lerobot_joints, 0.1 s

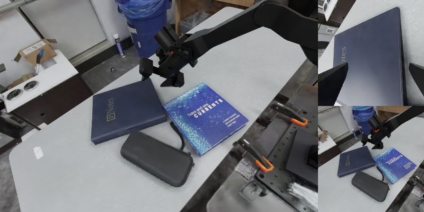R joints -3 127 89 -11 -16 51, 561 24 88, 64 25 -73, -51 -58 -64, 86. Camera 228 323 516, 45 -40 -80, -79 -60 -14
{"j1.pos": -2.5, "j2.pos": 127.0, "j3.pos": 88.6, "j4.pos": -11.0, "j5.pos": -16.2, "j6.pos": 51.4, "grip.pos": 100}

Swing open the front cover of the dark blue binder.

{"j1.pos": -2.1, "j2.pos": 129.4, "j3.pos": 90.0, "j4.pos": -10.0, "j5.pos": -15.7, "j6.pos": 53.6, "grip.pos": 100}
